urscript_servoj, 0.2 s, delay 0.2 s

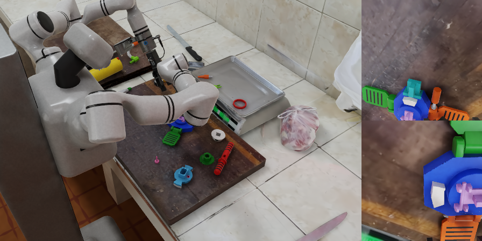R joints 70 98 -133 -81 -128 -67 46, 433 25 80, 41 26 -87, -53 85 0, 58. L joints -43 -78 101 82 91 83 18, 383 122 142, 11 -54 -84, 77 58 -27, 60. Camera -221 -833 1010, 42 60 -68, 82 -58 0
servoj([1.2252, 1.7018, -2.3163, -1.4176, -2.2364, -1.1663, 0.8047]) # right
rq_move(16) # right
servoj([-0.7560, -1.3626, 1.7576, 1.4270, 1.5800, 1.4486, 0.3079]) # left
rq_move(7) # left

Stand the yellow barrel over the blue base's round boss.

servoj([1.1729, 1.5800, -2.2484, -1.2981, -2.0189, -1.1087, 0.4877]) # right
rq_move(14) # right
servoj([-0.5517, -1.2595, 1.6776, 1.5877, 1.5781, 1.4292, 0.1829]) # left
rq_move(1) # left
